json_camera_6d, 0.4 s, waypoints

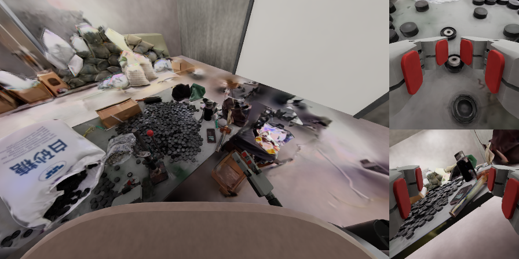R 317 168 767, -39 -75 53, 77 6 64, 106. L -436 352 757, -43 -11 90, 86 -37 36, 20. Base. Camera 823, -1 -66 -75
{"right": {"position": [0.317, 0.168, 0.767], "rotation": [0.513, -0.657, -0.552, 0.766, 0.061, 0.640], "gripper": 0.106}, "left": {"position": [-0.436, 0.352, 0.757], "rotation": [-0.291, -0.923, -0.253, 0.857, -0.369, 0.360], "gripper": 0.020}, "base": [0.000, 0.000, 0.000]}

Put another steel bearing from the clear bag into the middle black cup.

{"right": {"position": [0.316, 0.168, 0.767], "rotation": [0.513, -0.657, -0.552, 0.766, 0.061, 0.640], "gripper": 0.106}, "left": {"position": [-0.437, 0.350, 0.760], "rotation": [-0.289, -0.923, -0.255, 0.858, -0.368, 0.358], "gripper": 0.020}, "base": [0.000, 0.000, 0.000]}
